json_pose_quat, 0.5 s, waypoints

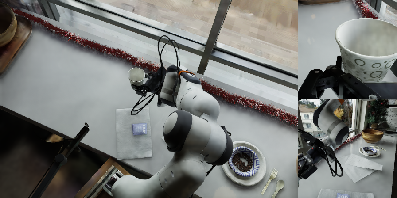R 481 427 137, -10 93 -37, 99 10 -1, 77. Camera -19 -36 1270, 36 27 -89, 63 -78 1
{"arm": {"position": [0.481, 0.427, 0.137], "rotation": [0.421, -0.555, -0.612, -0.375], "gripper": 0.077}}

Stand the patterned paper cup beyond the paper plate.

{"arm": {"position": [0.548, 0.224, 0.152], "rotation": [0.338, -0.662, -0.497, -0.448], "gripper": 0.078}}
